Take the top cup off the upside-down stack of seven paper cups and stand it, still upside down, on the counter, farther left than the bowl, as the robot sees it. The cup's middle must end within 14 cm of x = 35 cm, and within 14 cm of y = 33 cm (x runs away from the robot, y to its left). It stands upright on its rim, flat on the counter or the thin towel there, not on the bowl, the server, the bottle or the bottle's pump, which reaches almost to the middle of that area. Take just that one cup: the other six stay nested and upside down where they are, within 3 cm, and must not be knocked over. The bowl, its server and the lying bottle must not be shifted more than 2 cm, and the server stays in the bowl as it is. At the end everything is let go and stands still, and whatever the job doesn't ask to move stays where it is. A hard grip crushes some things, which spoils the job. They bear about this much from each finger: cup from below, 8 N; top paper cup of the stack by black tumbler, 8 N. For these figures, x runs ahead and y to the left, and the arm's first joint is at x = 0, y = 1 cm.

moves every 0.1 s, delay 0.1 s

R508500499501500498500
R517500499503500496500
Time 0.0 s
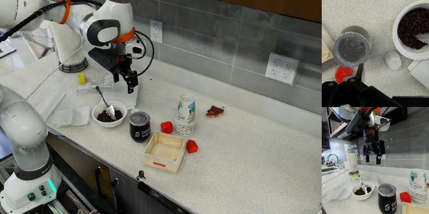C538 R462668492497600504434495575089e374571416

R534499497506500493500
R548500495508499490500
R564500492509498487500
R573501490510498484500
R578501490511498483500
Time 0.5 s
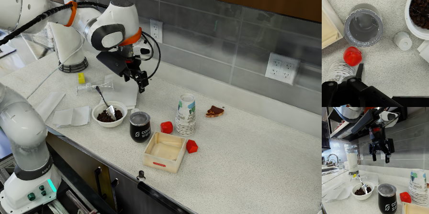C538 R476667492508599514434494575089e376571417

R580501490511497483500
R579502492511497483500
R579503495512498483500
R573506501511498485500
R566509505510498487500
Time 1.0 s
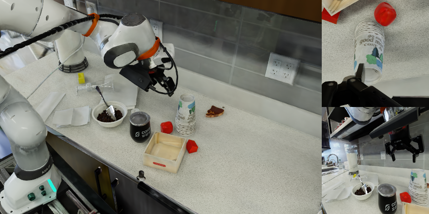C538 R504667487529591529433498574089e385570420

R552511508507498490500
R540512509504498492500
R528510509502498494500
R519507508501498496500
R513502506500498497500
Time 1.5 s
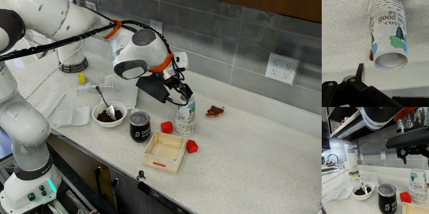C538 R518672489538585537432498573089e396569427

R510499503
R508497502
R506496502
R506497502
R505497502
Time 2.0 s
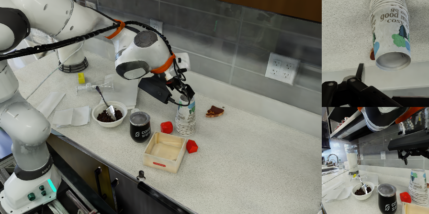C538 R520673489538585536432499573089e398570429

R505498501
R504499501
R502500500
hold
hold
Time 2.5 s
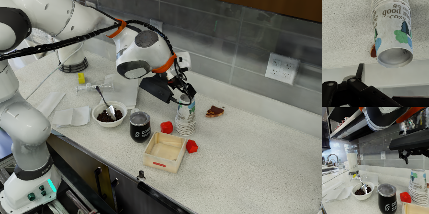C538 R521672490539584537431500572089e399570429

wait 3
R503508504
R506517509
R511529514
R515537517
R517535515
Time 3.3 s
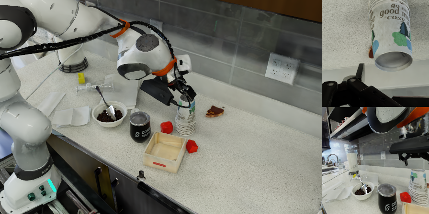C538 R522676492539584539431499572089e402570433

R517530512
R514519507
R510509504
R506502502
R503499502
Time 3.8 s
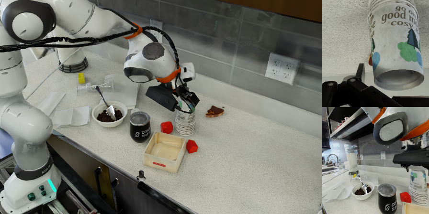C538 R526686496539585537431500572089e408573443

R501498501
hold
hold
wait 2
R499499500500500500474
R499499500500500500474
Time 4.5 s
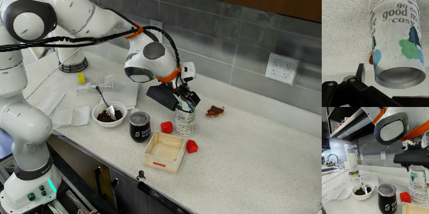C538 R527685496539584537431500572088e409573444

R500499499500500500476
R500499499500500500486
hold
hold
hold
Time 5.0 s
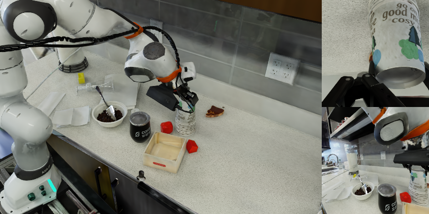C538 R527685496539584537431500572063e409573444

hold
R499502500
R499505500
R499505500
R499505499
R500505499
R500504499
R500504499
R500504499
R500504499
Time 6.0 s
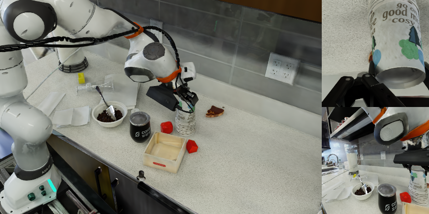C538 R527686496539584537431500572063e409573444

R500504499
R500503500
R500503500
R500502500
R500502500
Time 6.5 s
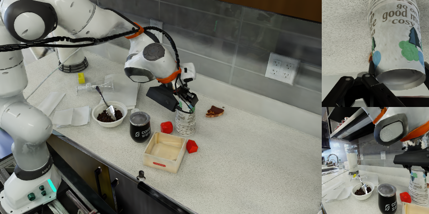C538 R527686496539584537431500572063e409573444

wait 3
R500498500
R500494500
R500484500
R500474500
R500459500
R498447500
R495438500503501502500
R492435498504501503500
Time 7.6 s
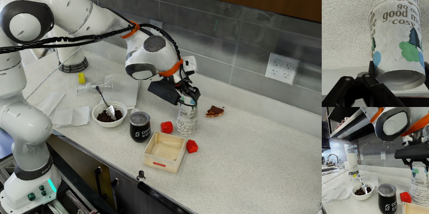C538 R529679496541584535431504572063e407572441

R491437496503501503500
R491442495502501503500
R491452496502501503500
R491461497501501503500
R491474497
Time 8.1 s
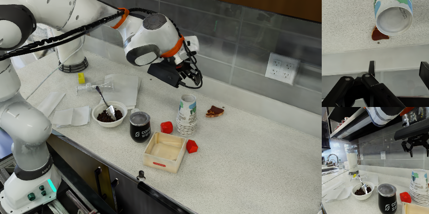C538 R529660497541583537431501572063e401570431

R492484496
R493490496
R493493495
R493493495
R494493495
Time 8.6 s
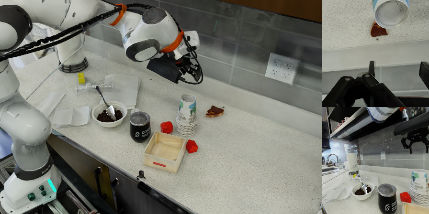C538 R528656497540583538431501572063e399570429

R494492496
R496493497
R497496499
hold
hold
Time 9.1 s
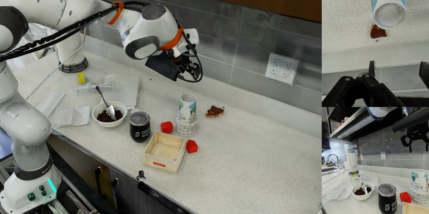C538 R527654496539584537431500573063e398570428

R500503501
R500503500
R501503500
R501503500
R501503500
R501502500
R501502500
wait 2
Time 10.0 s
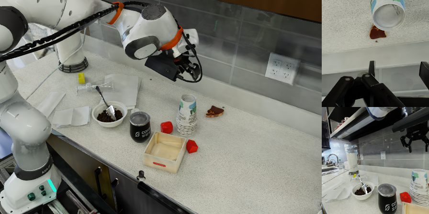C538 R526655496538585537431499573063e397570428

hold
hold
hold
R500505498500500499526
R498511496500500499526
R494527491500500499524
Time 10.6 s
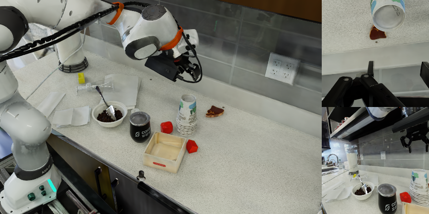C538 R526655496538585537431500573070e398570428

R491540486500500499515
R490543485501499499506
R490540487
R493528492
R495518496
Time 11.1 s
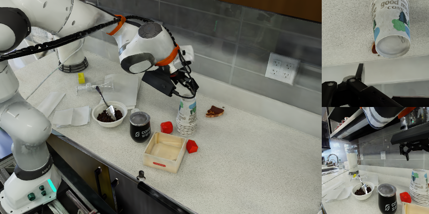C538 R523669491538585536432500573090e399570429

R498508499
R499502500
hold
hold
hold
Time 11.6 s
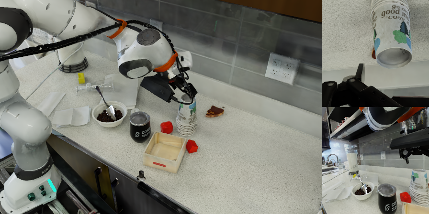C538 R522672490538585536432500573090e400570429

hold
hold
hold
hold
hold
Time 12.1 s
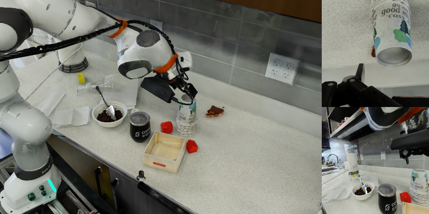C538 R522672490539584537431500572090e400570429

hold
hold
R503508504
R506517508
R512529512
R517539514
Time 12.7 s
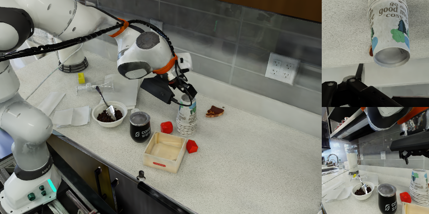C538 R522673491539583539431498572090e401570431

R521538513497501500500
R523533513496501499500
R521521509496500499500
R517511507
R513504505
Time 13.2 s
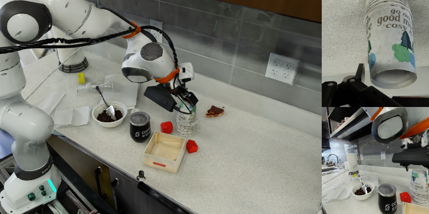C538 R525685494538584538431499572090e407572441

R510501505
R508500504
R508501504
R506502503
R504503502
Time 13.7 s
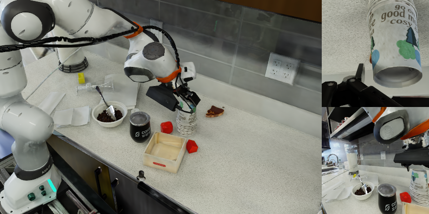C538 R527685495539584537431500572090e408573443

R502503501
R501502500
hold
hold
R499499500
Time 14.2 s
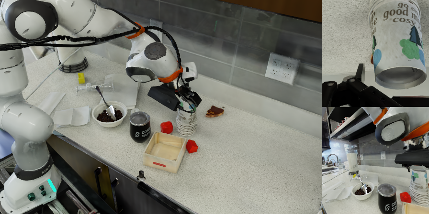C538 R528686495539584536431501572090e409573445

R498499500
R498499501
R498499501
R498498501
R498498500
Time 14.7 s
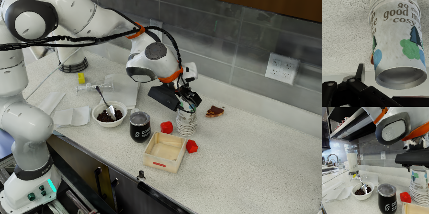C538 R528686495539584537431501572090e409573445

R499498500
R498498500501500500474
R498498499501500500474
R498498499501500500476
R498498499500500500486
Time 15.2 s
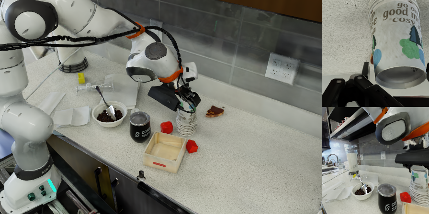C538 R528686495539584537431500572073e409573445

R498499499500500500495
R498500499
R498501499
R498502499
R498502499
R498501499
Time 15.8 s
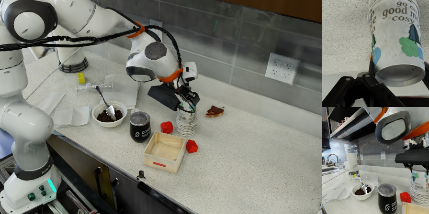C538 R528685495539584537431500572063e409573444

hold
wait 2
R500504500
R501509500
R501508500
R502507500
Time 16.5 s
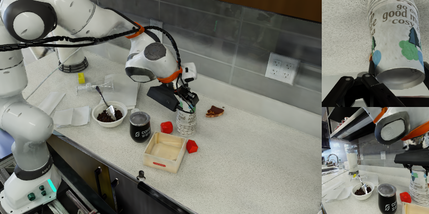C538 R527686495538584537431500572063e409573444

R503506500
R504506500
R504506500
R504506500
R504505500
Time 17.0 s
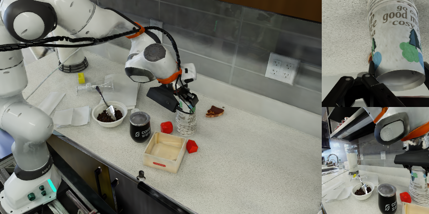C538 R527686495538584538430499572063e409573444

R504505500
R504504500
R503503500
R503503499
R502503499
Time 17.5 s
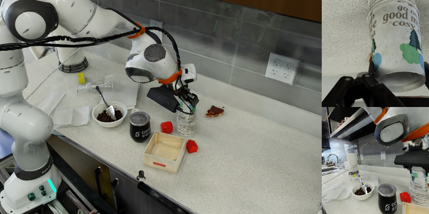C538 R527687496539584538431500572064e409573445

R501503498
R500503498
R500503498
R500503498
R500502498
R500502498
R500502498
R499502498
R499503498
R499504498
R499504498
R499504498
R499504498
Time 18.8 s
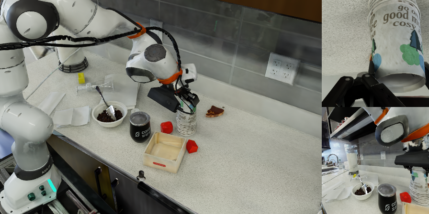C538 R528687496539584538431500572064e410574446

R499503497
R499503497
R499503497
R499503497
R499503497
R499503497
R499503497
R499503497
R499503497
R499503497
R499498497
R499493497
R499480497
R499468497
R499448498
R496431500503501501500
R492423500504500502500
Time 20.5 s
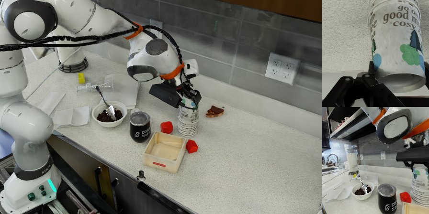C538 R530682496540585534431504572064e409573443

R489422498505500503500
R488433495504501503500
R488444494503501503500
R488463495502501502500
R489477496
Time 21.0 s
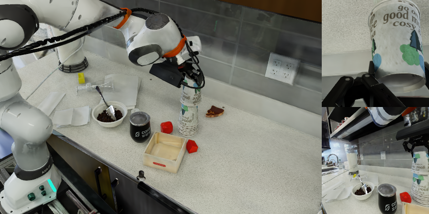C538 R530660496540584537431502572064e402570432

R490486496
R491490495
R491490495
R492490495
R493491496
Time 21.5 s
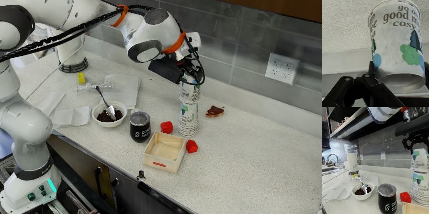C538 R529657496540584537431501572064e400570430

R495495498
R497499499
R498503500
R499504500
R500503500
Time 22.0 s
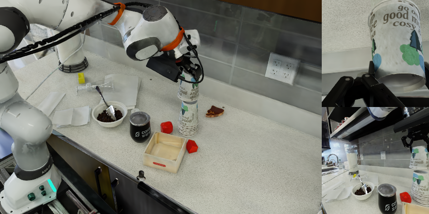C538 R528655495539584537431500572064e399570427

R501502501
R502500501
R502500501
R503500501
R503500501
R503500501
R493500504
R484501508
R464502514
R447502519
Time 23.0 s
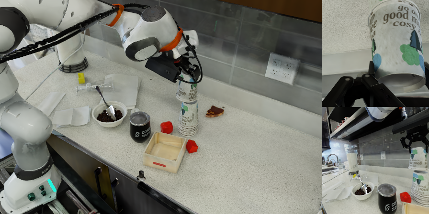C538 R526656496539585536431501572064e397570427

R428502522
R415501523
R407501523
R404501522
R405502520
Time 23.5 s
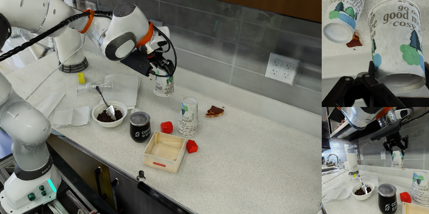C538 R500658509538585536430500572064e386570420

R407503519
R409504518
R410504517
R412504517
R413504517
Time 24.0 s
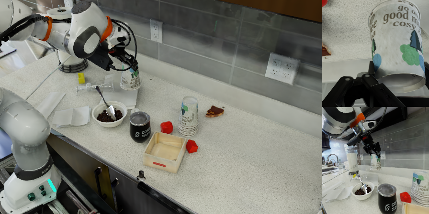C538 R465659521538584538430499571064e369573411

R412505518
R411505519
R411505520
R411505521500502502500
R412510522500502503500
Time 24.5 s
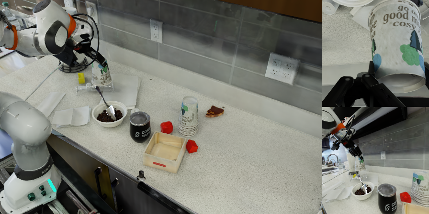C538 R432661532540583539430501571064e359578405

R414515523499502503500
R420530523499503503500
R425543523498503503500
R441557520498502504500
R457564519498502504500
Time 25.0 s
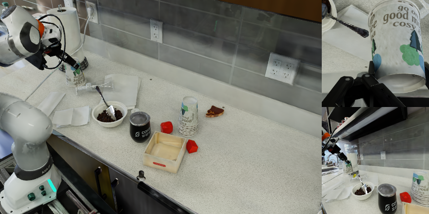C538 R401671540541582539430502571064e353580406

R476562516499502504500
R488559512499502504500
R495548509499501504500
R498539506499501503500
R499526505
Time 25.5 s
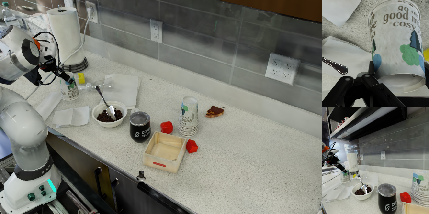C538 R392691543540583537431501572064e351578422

R498518505
R498509505
R498504504
R499502504
R499501504
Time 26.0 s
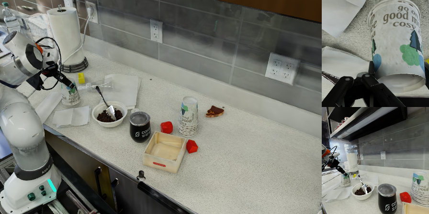C538 R392697543540584537431501572064e351577428

R499501504
R500501504
R500501504
R499500504
R499499503
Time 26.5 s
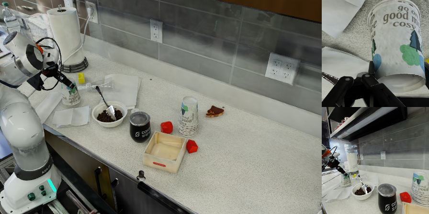C538 R392697544540584537431501573064e351577428

R498499503
R499499501
hold
hold
hold
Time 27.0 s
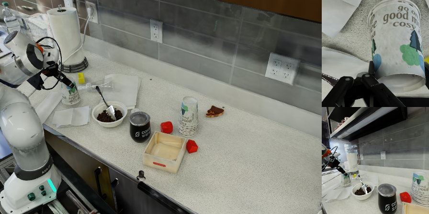C538 R392697545539584537431500572064e351577429

R500506499
R500512498
R500512499
R501508500
R501504500
hold
